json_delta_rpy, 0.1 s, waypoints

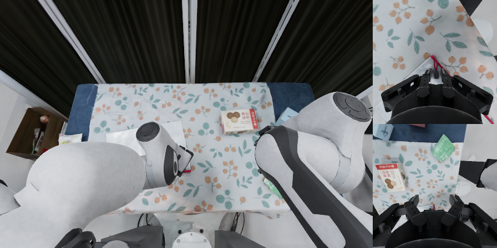R 359 -225 222, -5 19 -98, -100 -6 4, 78. L 352 44 27, -10 -21 -97, -88 47 -1, 25. Camera 194 -20 864, 39 5 -92, 6 -100 -3

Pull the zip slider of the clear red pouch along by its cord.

{"right": {"position": {"x": -0.5, "y": 0.2, "z": -0.2}, "rotation": {"roll": -0.2, "pitch": 0.0, "yaw": -0.1}, "grip": 0.93}, "left": {"position": {"x": -0.8, "y": -0.1, "z": -1.9}, "rotation": {"roll": -1.6, "pitch": 1.9, "yaw": -0.6}, "grip": 0.01}}
